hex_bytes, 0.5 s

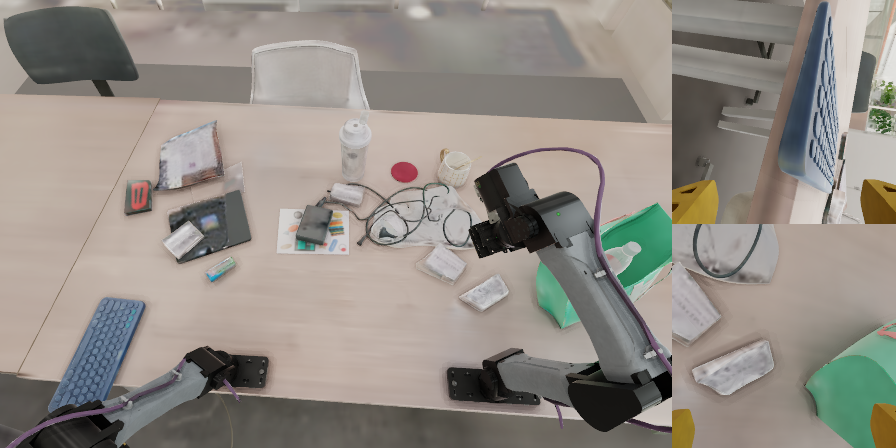R 338 631 367, 32 84 44, 90 -42 14, 73. L -523 894 31, -59 35 72, -23 -94 27, 59. Camera 912, 0 85 53, 100 0 0

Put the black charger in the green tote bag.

8BE55D85A81086D89E1EC80080080080080080059C
